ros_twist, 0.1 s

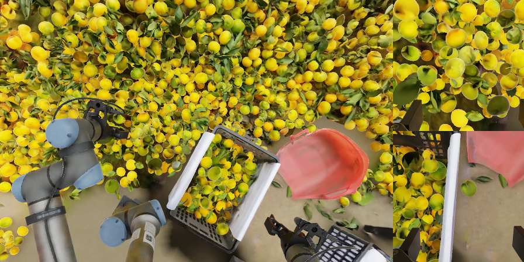R 383 -198 541, 25 1 -97, 8 -100 1, 88. L 371 505 479, 18 0 -98, 21 -98 3, 88. Camera 443 172 1344, 9 6 -99, 49 -87 -1

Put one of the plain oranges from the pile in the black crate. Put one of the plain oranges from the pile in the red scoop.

right_twist: {linear: {x: 0.012, y: 0.264, z: -0.114}, angular: {x: -0.07, y: 0.61, z: 0.17}}
right_gripper: {position: 0.088}
left_twist: {linear: {x: 0.001, y: 0.174, z: -0.165}, angular: {x: -0.06, y: 0.38, z: 0.26}}
left_gripper: {position: 0.088}
